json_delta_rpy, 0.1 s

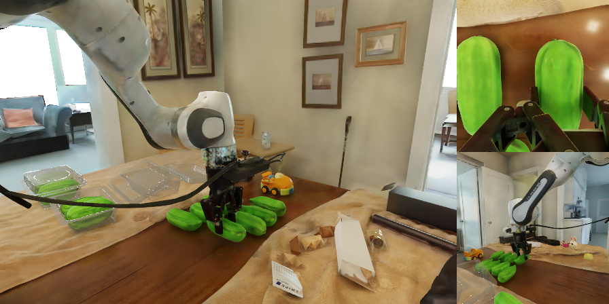R 639 65 47, -1 -12 -99, -99 -15 3, 49. Camera 201 -448 435, 64 72 -27, 75 -66 -2

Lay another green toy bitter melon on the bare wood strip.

{"arm": {"position": {"x": 0.1, "y": -0.4, "z": -2.9}, "rotation": {"roll": -0.1, "pitch": 0.1, "yaw": 0.0}, "grip": 0.11}}
